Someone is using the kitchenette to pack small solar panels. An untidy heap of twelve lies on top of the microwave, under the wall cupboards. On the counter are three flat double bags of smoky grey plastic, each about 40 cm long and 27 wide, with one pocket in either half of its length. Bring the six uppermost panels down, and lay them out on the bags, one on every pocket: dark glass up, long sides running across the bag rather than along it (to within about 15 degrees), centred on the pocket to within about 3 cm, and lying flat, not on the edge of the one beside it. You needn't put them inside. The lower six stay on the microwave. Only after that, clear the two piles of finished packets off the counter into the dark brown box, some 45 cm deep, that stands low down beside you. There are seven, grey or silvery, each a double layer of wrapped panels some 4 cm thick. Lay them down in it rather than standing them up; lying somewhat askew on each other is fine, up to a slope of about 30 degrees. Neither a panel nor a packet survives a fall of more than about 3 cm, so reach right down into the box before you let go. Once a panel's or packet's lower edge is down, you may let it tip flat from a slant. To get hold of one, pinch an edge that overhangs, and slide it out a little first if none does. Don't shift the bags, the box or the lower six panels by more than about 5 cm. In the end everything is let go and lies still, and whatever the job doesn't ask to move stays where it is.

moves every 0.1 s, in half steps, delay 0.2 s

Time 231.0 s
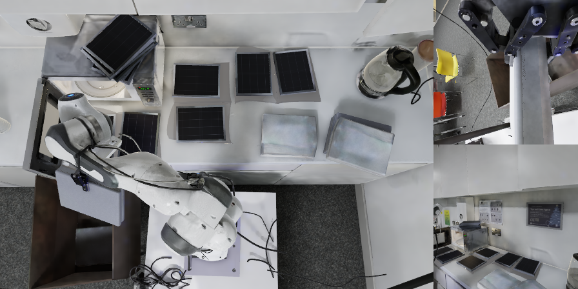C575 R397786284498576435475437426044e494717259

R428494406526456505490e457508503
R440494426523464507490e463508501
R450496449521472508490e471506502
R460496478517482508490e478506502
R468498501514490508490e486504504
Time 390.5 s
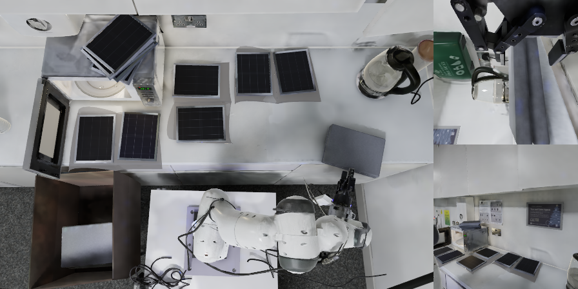C575 R655845313530500595500400500070e567746246

R520510525
R517510513
R516510507
R515510505
R515510505
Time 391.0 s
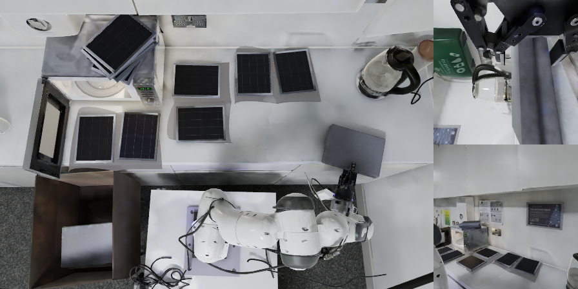C575 R656845318529500596500400500070e568747248

R515510505
R512508504501500502460
R508508505501500502460
R504504502499500503460
R501500502499500503460
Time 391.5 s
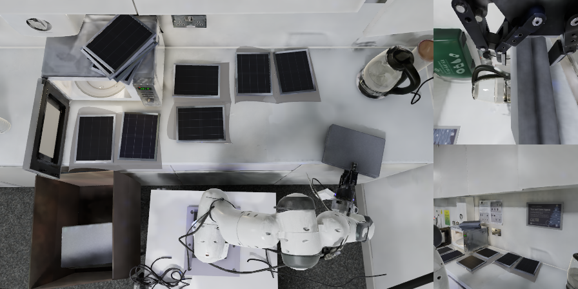C575 R658846319529499596499400499062e569748248

R501498497498500501460
R499498498499500503460
R499496498499500503460
R499496498499500503460
hold
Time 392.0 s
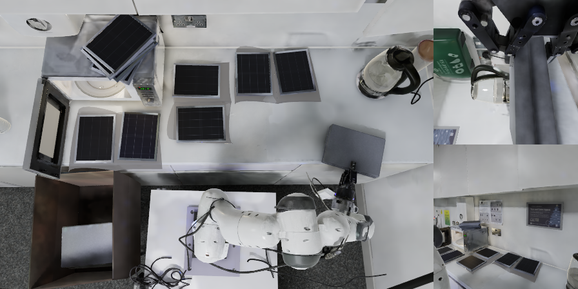C575 R658846319529499596499400499044e570749249

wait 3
R499482498
R496468498
R485450498
R471430499
R452410499
R438394498
R412380514506492494490
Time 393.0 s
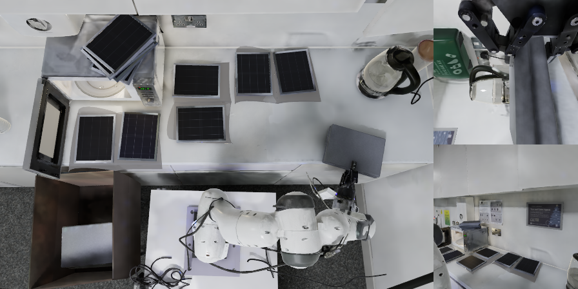C575 R658845319530502596502400502044e567746250

R396376529507488493490
R380372539507482493490
R401392533507484493490
R394392535507482493490
R390388531509482495490
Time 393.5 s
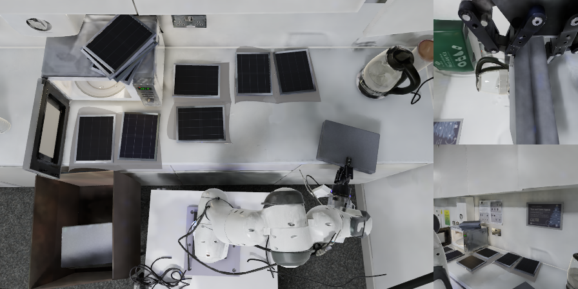C575 R647834322526504596503400504044e557736251

R378380531509480495490
R400394522509482495490
R395388520507482493490
R390384521507480493490
R377376522506480494490
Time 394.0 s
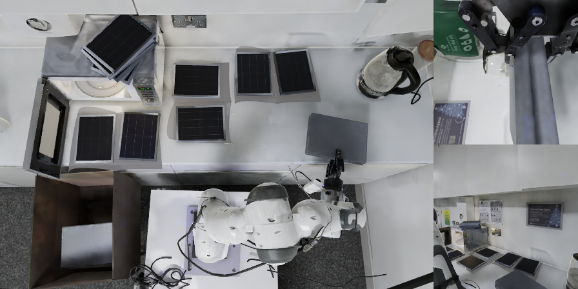C575 R633824327519506598504400505044e545727254

R400394517506484494490
R395392516506482494490
R386390514506482494490
R375384514506480494490
R398402509506484494490
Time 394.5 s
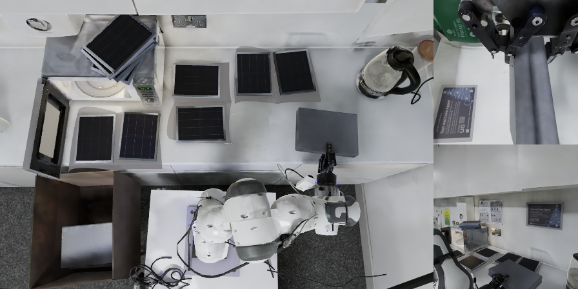C575 R619812331511507599503400507044e529720256

R393398510503484493490
R388396508503482493490
R375388507501480494490
R368384506501480494490
R393406502501486494490
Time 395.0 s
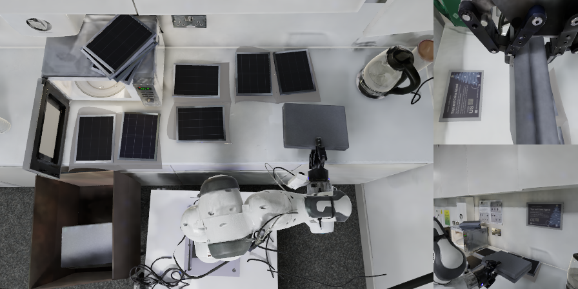C575 R604800333503509600503400509044e510717258

R392408501501486494490
R387408499501484494490
R376402497501482494490
R369396497501482494490
R364392492499482494490
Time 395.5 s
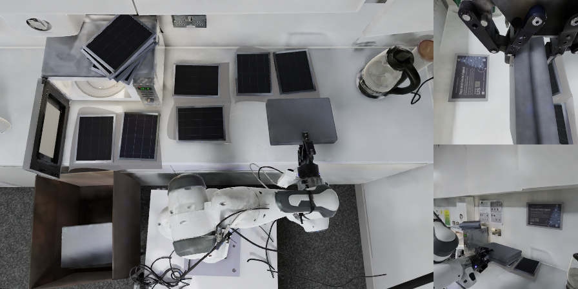C575 R588787335495512599502401512044e488718259

R363394491499484494490
R362396486499484494490
R362402486499484494490
R363406484499484494490
R365410483499484494490
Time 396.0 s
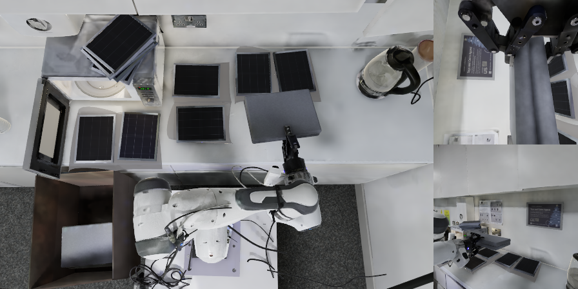C575 R568772335486516598500401516044e463728258

R367414479497486495490
R369418478497486495490
R404440482500490496490
R437460485502494496490
R469478488
